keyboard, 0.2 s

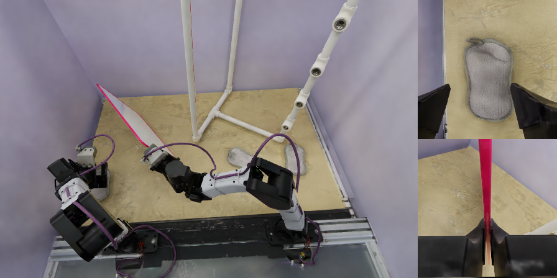R -198 728 434, -60 6 80, 73 -37 58, 5. L -486 849 379, -15 74 66, 99 14 7, 89. Camera 915, -1 83 56, 100 2 0

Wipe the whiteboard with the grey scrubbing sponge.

R> d9 r4 k5 j6 x5 L> d6 f3 q2 j4 x1
